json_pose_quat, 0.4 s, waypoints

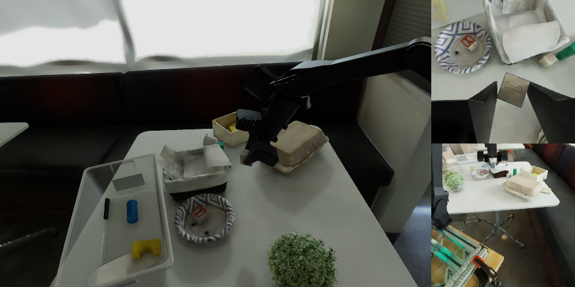R 482 48 131, 41 28 -87, 58 -82 0, 36. Camera 202 478 523, 56 -61 -56, -77 -63 -7
{"arm": {"position": [0.482, 0.048, 0.131], "rotation": [0.076, -0.921, -0.293, -0.246], "gripper": 0.036}}

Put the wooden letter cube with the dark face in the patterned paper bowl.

{"arm": {"position": [0.492, 0.178, 0.070], "rotation": [0.084, -0.915, -0.308, -0.245], "gripper": 0.032}}
